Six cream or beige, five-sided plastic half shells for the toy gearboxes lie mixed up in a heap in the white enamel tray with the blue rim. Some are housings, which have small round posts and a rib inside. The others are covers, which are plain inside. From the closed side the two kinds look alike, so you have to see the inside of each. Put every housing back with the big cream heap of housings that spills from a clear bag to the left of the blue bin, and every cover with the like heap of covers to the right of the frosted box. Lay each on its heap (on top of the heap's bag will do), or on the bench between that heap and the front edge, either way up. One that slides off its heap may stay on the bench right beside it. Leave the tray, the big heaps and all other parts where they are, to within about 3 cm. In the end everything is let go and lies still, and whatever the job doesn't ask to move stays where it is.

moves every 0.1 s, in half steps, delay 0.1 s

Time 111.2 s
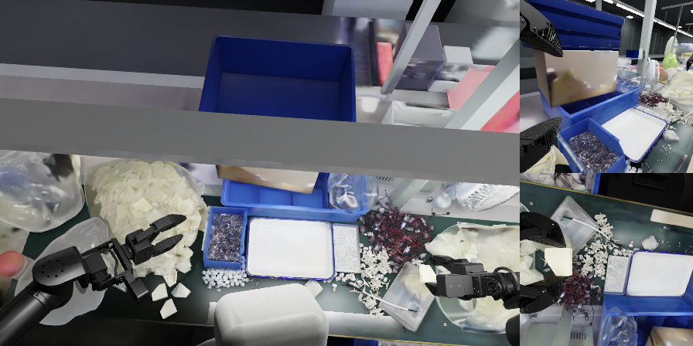C564 R623758294476593529504472596046e628677195 L456746330578533553476594477093e370686230

R554504434494526501490e468502444
R527502462498516500490e479502466
R510500485500506500490e492502487
hold
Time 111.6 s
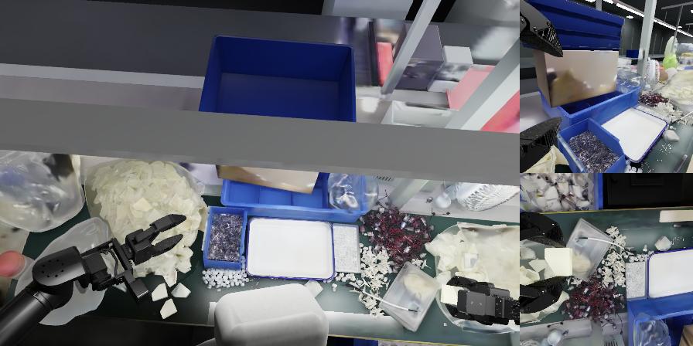C564 R631759285480594529517474595046e623677186 L456746330578533553476594477093e370686230

hold
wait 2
R506512503498502500490e505498509
R528544510494506499490e521492534
R552586515485512496490e537488566
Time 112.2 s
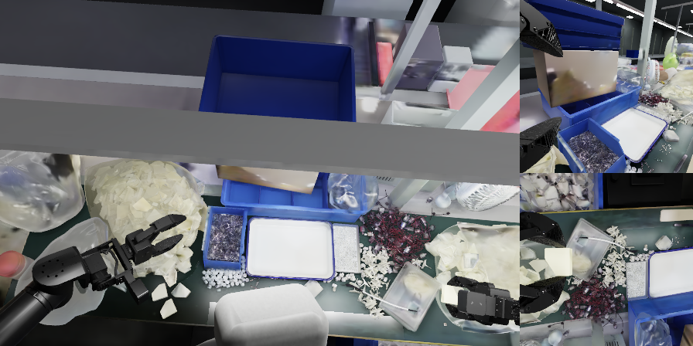C564 R633762287481594529518475595046e625677190 L456746330578533553476594477093e370686230

R572626507479516491490e544492591
R580650495478516485490e542502605
R580660479476514483490e535516608
R570652468475508481490e525528600
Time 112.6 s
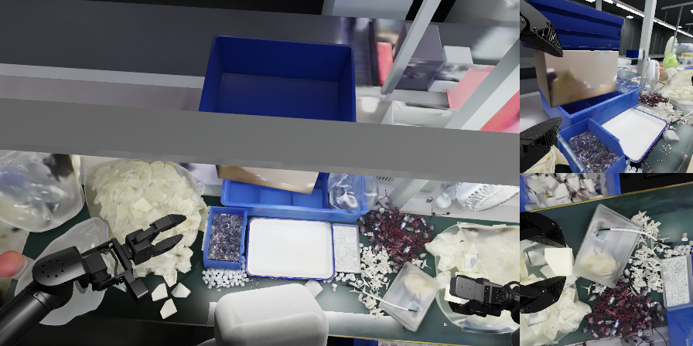C564 R649789288493598518528485595046e632677207 L456746330578533553476594477093e370686230

R556624466481504482490e515530579
R533578471488502489490e506522548
R514532482493502495490e502510518
R503508494
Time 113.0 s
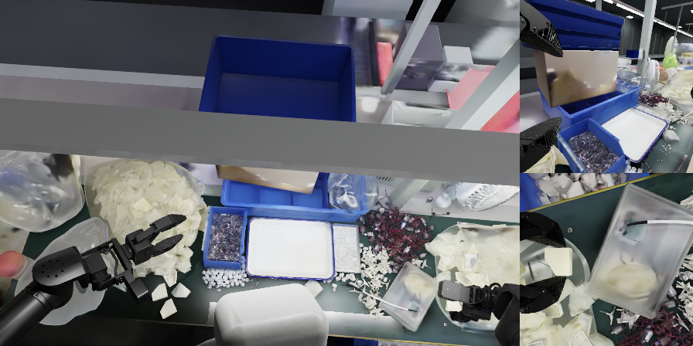C564 R657806284502600509529491595046e635681219 L456746330578533553476594477093e370686230

hold
hold
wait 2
R500508502
R500518502
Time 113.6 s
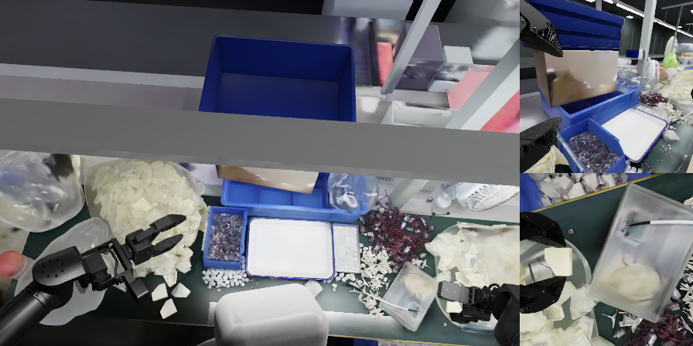C564 R657807284502600509529491595046e635681220 L456746330578533553476594477093e370686230

R500520498
R499520496
R501516496
R499514496
